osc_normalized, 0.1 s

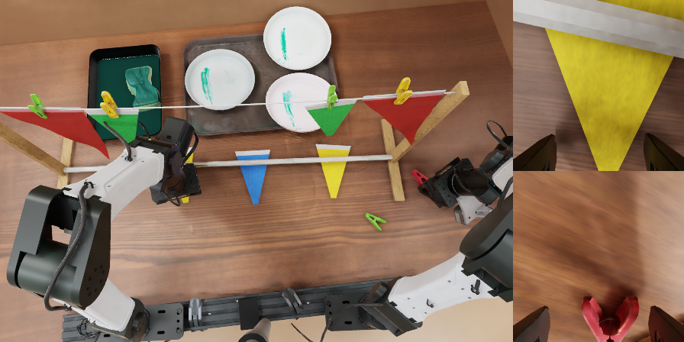R 279 -438 22, 28 18 -94, -55 84 0, 58. L 286 164 16, 0 3 -100, 21 -98 -2, 53. Camera 50 -6 853, 32 -2 -95, -5 -100 0

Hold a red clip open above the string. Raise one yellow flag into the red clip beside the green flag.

[-0.002, 0.001, -0.003, 0.000, 0.000, 0.000, -0.22, 0.000, 0.001, -0.006, 0.003, -0.006, 0.001, -0.14]
